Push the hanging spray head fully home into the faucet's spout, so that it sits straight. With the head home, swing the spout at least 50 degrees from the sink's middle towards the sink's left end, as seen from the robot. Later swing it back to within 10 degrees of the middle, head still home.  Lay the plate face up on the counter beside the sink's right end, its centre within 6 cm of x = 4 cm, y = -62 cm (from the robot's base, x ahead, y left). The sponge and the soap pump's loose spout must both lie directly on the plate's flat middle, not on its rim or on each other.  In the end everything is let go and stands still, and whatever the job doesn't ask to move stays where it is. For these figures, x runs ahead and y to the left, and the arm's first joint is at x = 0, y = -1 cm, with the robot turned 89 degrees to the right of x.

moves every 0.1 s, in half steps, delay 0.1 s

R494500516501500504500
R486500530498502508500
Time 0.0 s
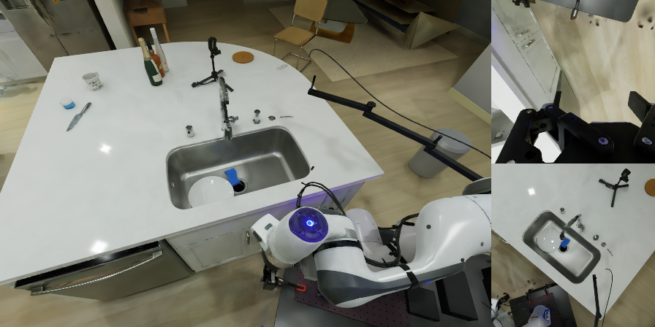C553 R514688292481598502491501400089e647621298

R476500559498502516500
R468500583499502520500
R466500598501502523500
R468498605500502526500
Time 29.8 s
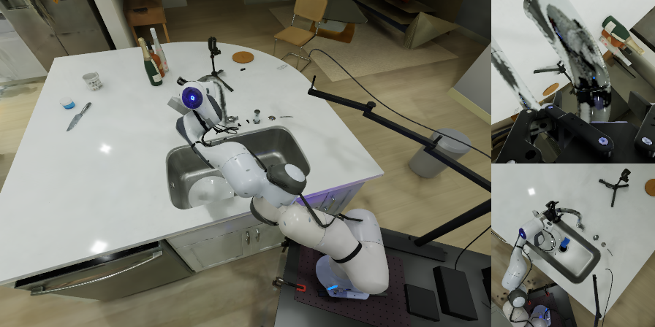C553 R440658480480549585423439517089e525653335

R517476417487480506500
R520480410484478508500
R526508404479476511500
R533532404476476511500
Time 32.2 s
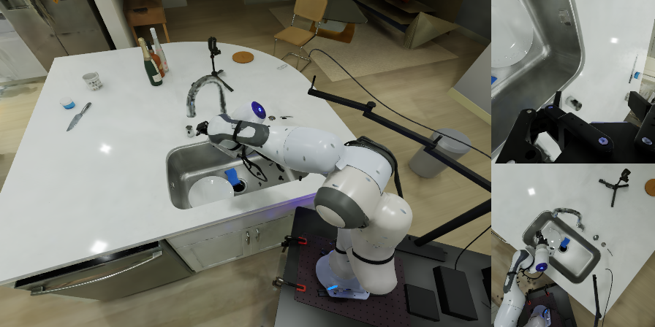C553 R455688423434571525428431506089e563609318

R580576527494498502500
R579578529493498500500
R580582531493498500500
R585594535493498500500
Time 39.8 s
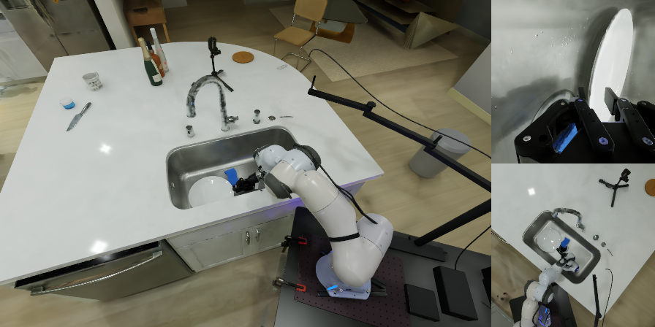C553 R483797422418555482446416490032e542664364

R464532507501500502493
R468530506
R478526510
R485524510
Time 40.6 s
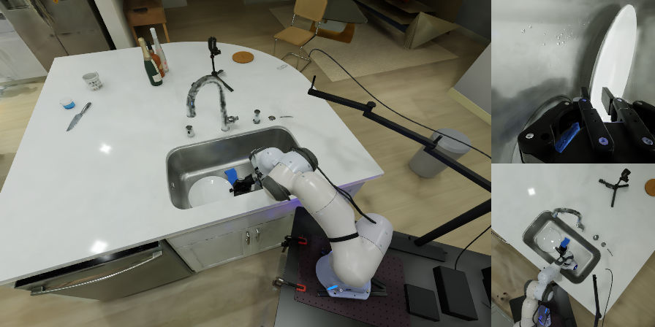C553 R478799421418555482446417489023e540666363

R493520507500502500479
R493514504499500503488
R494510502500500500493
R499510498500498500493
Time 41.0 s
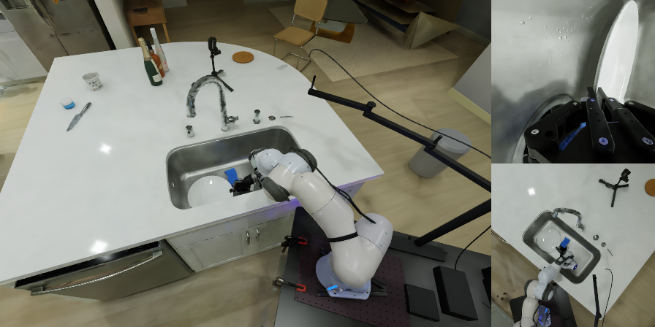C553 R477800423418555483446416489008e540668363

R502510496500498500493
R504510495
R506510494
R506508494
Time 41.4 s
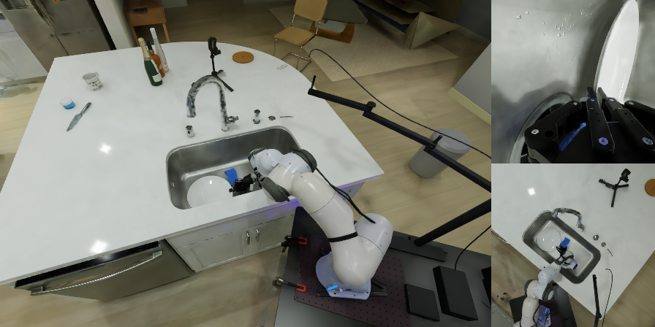C553 R476800423418554483447416489008e540668363

R506508494
R506502494
R506494494
R506468494
R507442496
R510398493
R514358493
R518324488499498498494
R521350481498498497495
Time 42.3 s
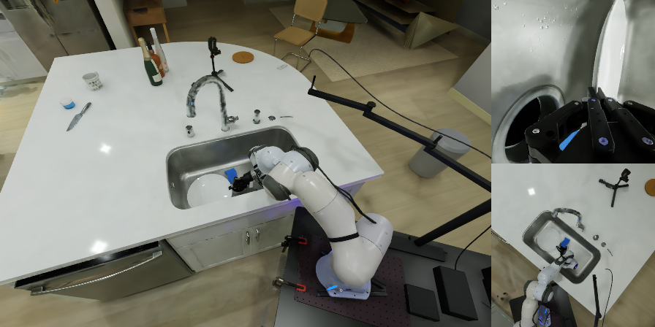C553 R476793425418554484447416489005e541664363

R521336477497500499495
R517322472497498502495
R517350472
R517334472
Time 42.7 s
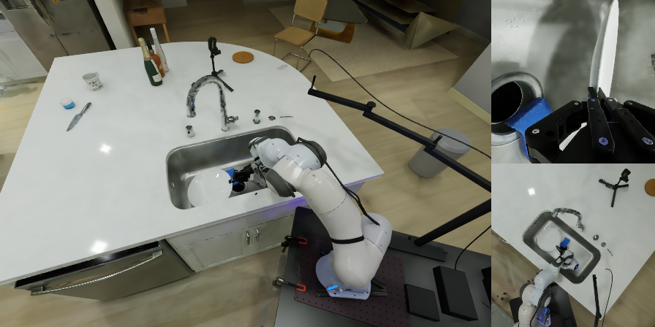C553 R477777426419556484445417488006e543651359

R520322472
R519352471
R519336471496500505495
R520328468496500505495
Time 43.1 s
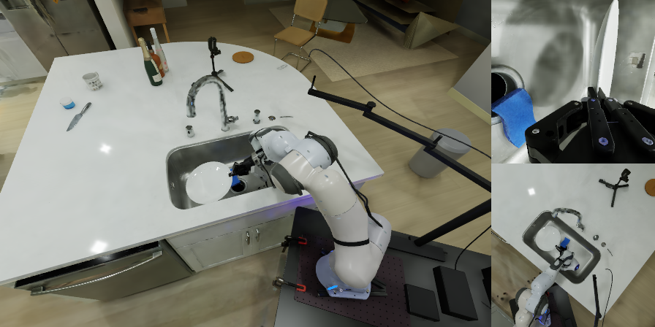C553 R478761426419557484445418487006e547639354

R520358468495500503495
R520346468496500505495
R519362466496500505495
R519374466496500505495
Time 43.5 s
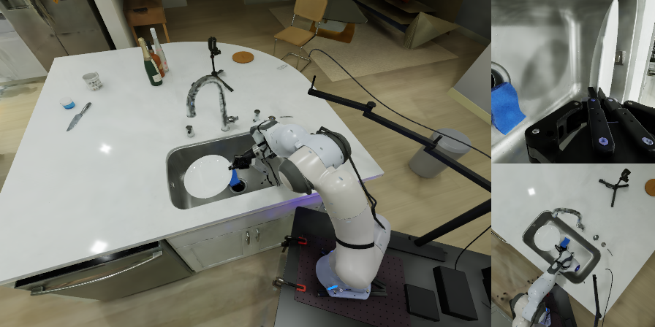C553 R479746427419557484445418488006e551630350

R517400467496500505495
R517426467496498505495
R515444469495498503495
R514454470
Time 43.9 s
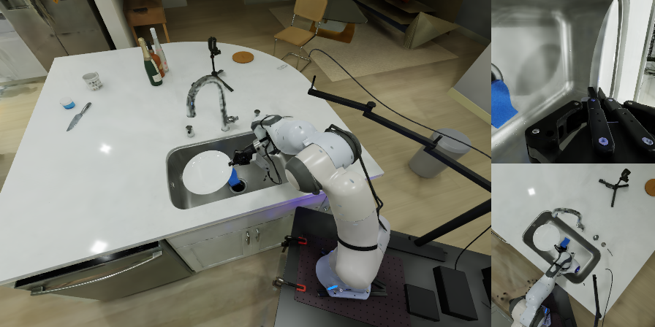C553 R479738426419556484445417488006e555625347

R513454472
R511452473
R507450478499498506495
R503450483500500507495
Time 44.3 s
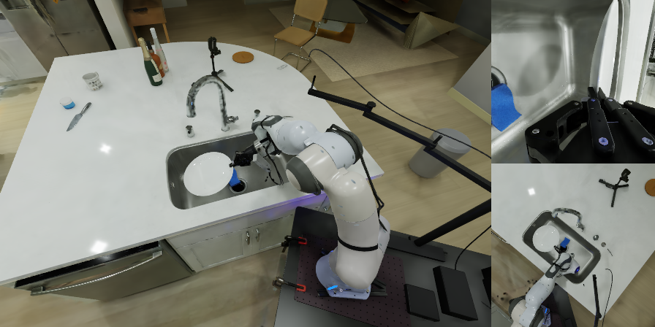C553 R481738424420557483444418489006e556624346

R501458490500500507495
R499470496
R499486498
hold
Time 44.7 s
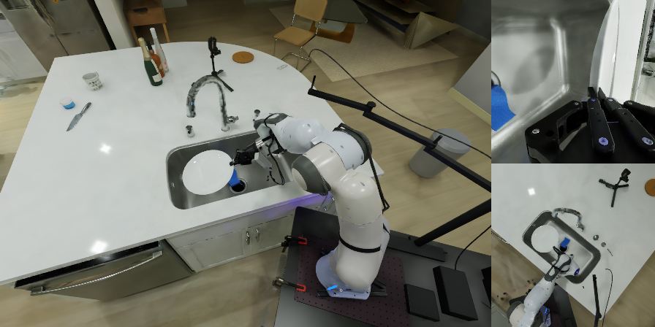C553 R481731422418555484446416489006e558621343

R497508502
R498510504
R497508507
R497508507
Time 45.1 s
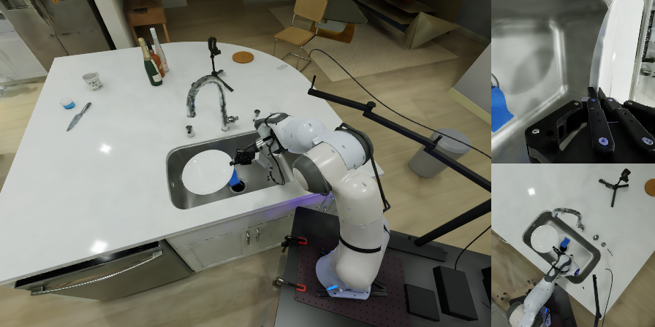C553 R481731422418554483447416490006e559620343

R497508507
R497508507
R495506508
R495502508
R495500508
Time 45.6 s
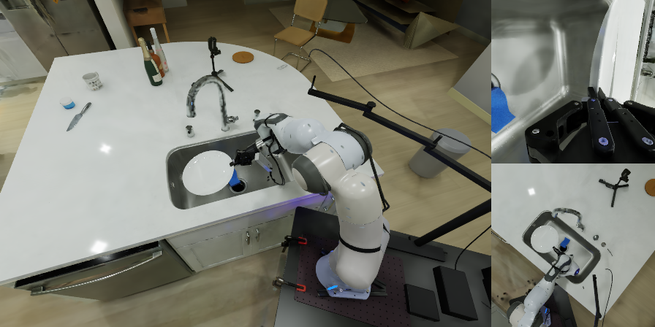C553 R481732422418555483446416490006e558621343

R497498507
R499498503
hold
hold
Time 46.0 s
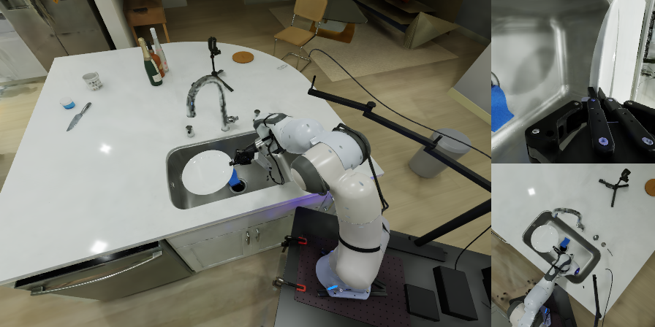C553 R481732422418555483446416489006e558621344

hold
R517496503498504501495
R532492508499508503495
R558488512499516503495
R580482512499522506495
R589474508500526507495
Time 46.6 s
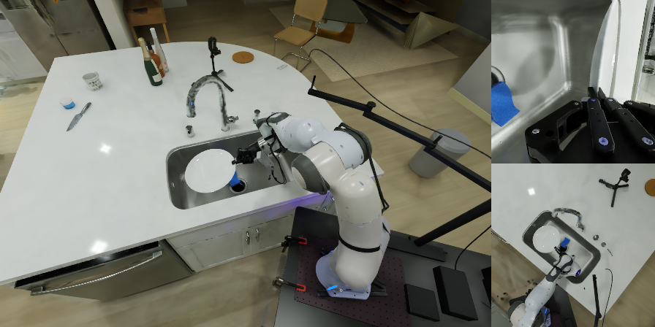C553 R485733425418555485445417491006e559621344

R595466502501528509495
R595462500503528508495
R596462497503530508495
R569470493504524507495
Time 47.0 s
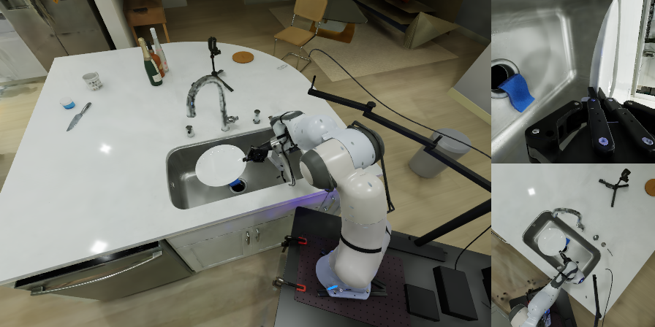C553 R500731429416553494447415499006e565618343

R570474490504526507495
R576478488503528505495
R588480492505530504495
R573480491505524504495
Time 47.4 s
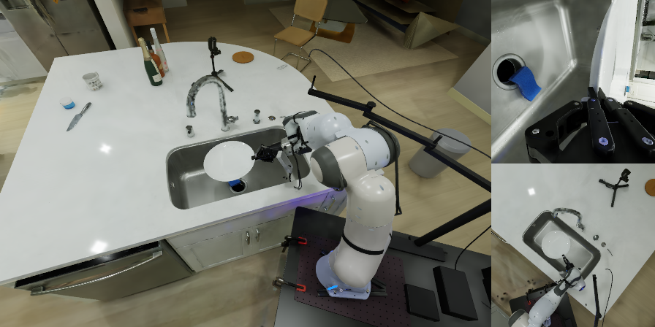C553 R511729430414551504449414504006e571614341

R576480488505526504495
R581480488505528504495
R591482489505532504495
R571484487505526504495
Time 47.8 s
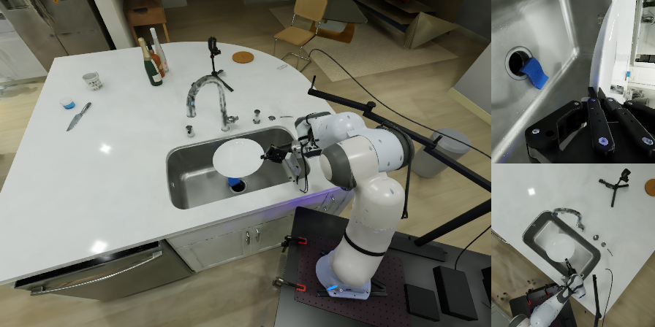C553 R522728431414550513451413510006e576611338

R574482485505526504495
R577484483505528504495
R589486482504532502495
R570484483504526502495
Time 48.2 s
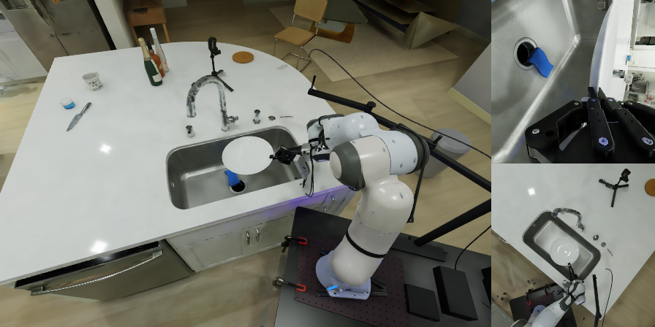C553 R534728431416548524454413515006e582609336

R575484480506528501495
R579482479506532501495
R591484479504536499495
R571484477504528499495
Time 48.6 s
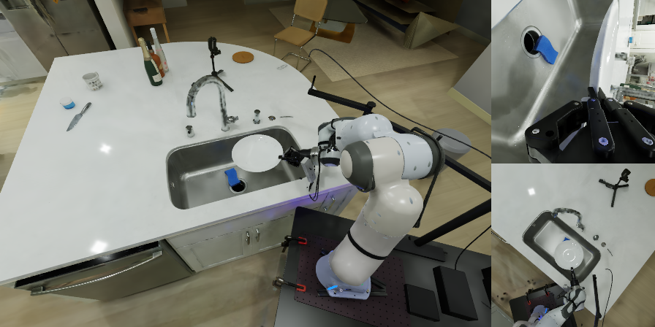C553 R545728431420548535457412521006e587607332

R575482475506528501495
R578482473506530501495
R590484472504536499495
R569484474503528501495
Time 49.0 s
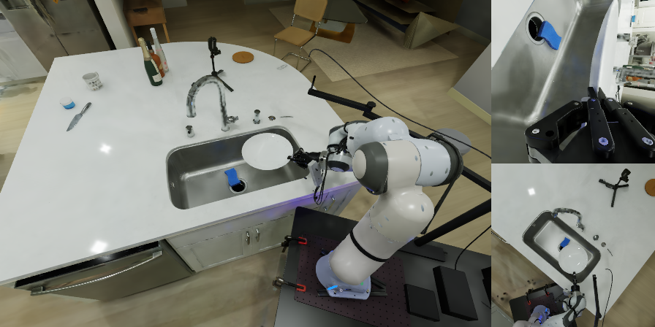C553 R557728430425548546460412526006e593605328

R571482473503530501495
R575482472504532499495
R584486471503536498495
R592486469504538499495
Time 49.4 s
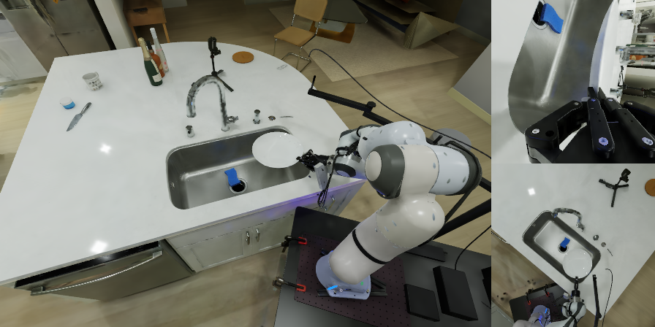C553 R568728429433548556464412532006e599604322

R598484467504540499495
R588484466504538499495
R588484466503540498495
R590486465502540499495
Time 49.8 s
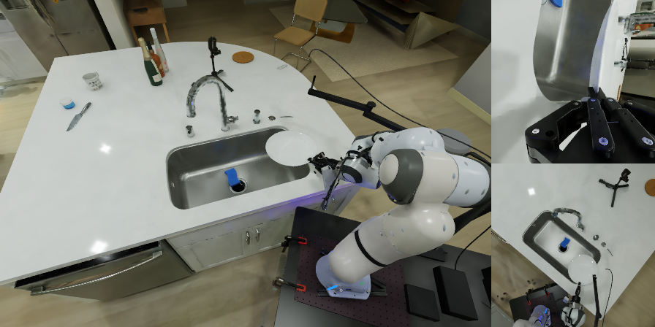C553 R583728427445548569471412538006e604603316

R578486466502536499495
R581488463502538499495
R584490464502540499495
R572492465502534499495
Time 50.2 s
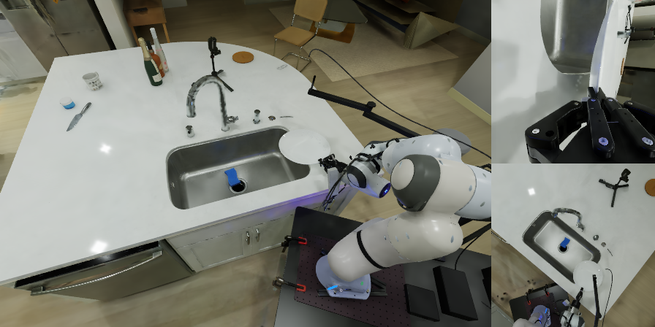C553 R596727425459547578479412542006e608603311

R577498464501536497495
R580504462501538497495
R568506465498534497495
R571510463498536497495
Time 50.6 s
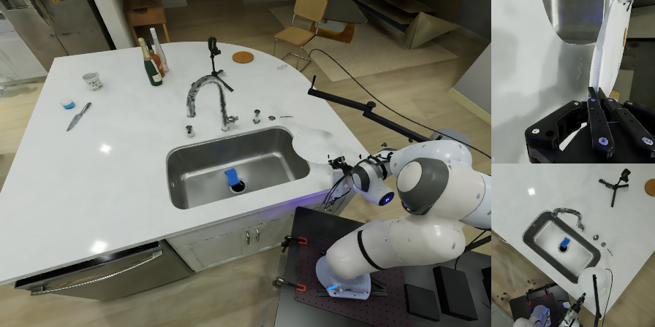C553 R609727423475546585488411544006e610603307

R575514461498536497495
R564514463496532498495
R560522463496528498495
R550526467496526498495
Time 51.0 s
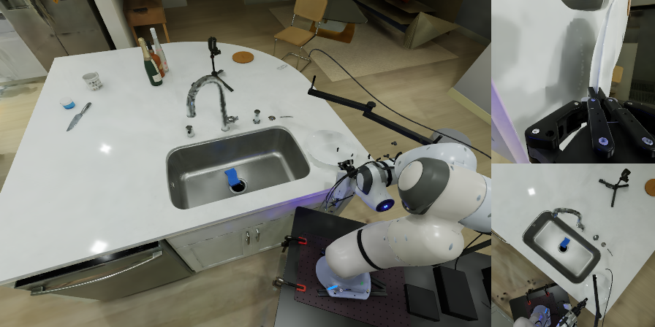C553 R621729421492546589497411546006e610603306

R535526473496520498495
R519534478498512497495
R507538481498506497495
R500538481
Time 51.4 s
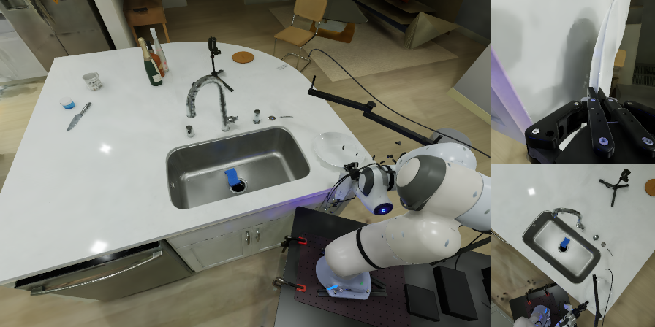C553 R627731419501545589502411545006e609603308

R496538483
R492536484
R491532487
R488532486
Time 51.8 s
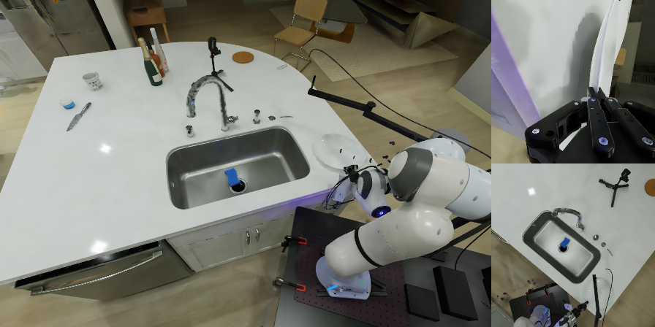C553 R628735418502545589501411545006e607603313

R487526487
R487524487
R487524487
R486522485
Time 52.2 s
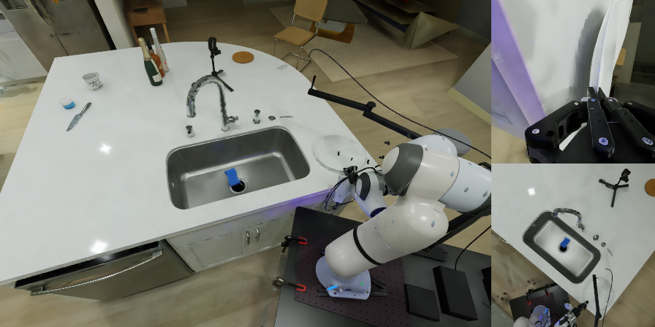C553 R628737419502545589500411545006e606603317

R486522485494500502495
R486520483494500502495
R486518483492500503495
R486518483492500503495
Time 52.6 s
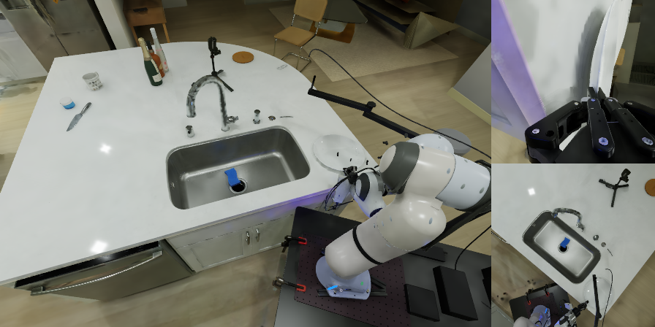C553 R628738419502544590500410544006e605603319

R486518483492500503495
R486518483494500502495
R489516483493500500495
R494512487
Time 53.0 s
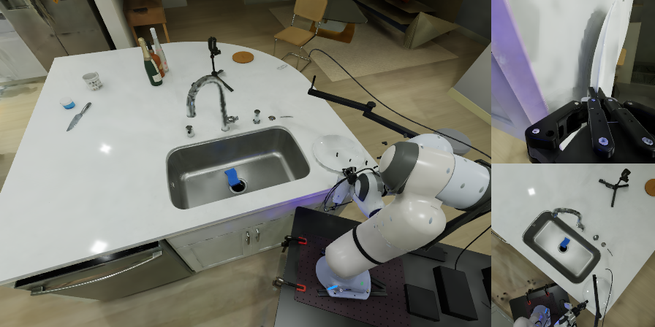C553 R627739418502545589501411545005e605603319

R499508491
R501504494
R502502496
hold
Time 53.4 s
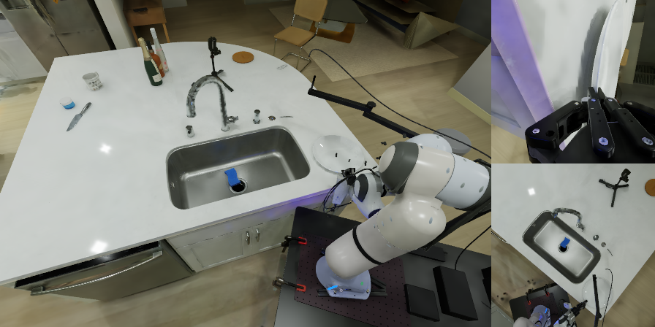C553 R626740417502546589502411546005e605603319

hold
hold
hold
hold
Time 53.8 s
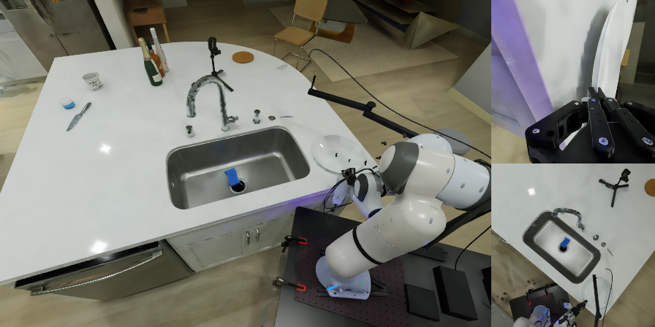C553 R626740417502547588502412547005e605603319

hold
hold
hold
hold
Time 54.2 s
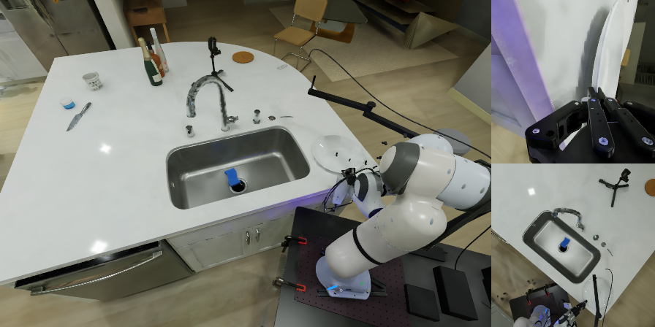C553 R627740417502547588501412547005e605603319

R501502497500500500514
R501502497500500500511
R501502497500500500511
R499498503
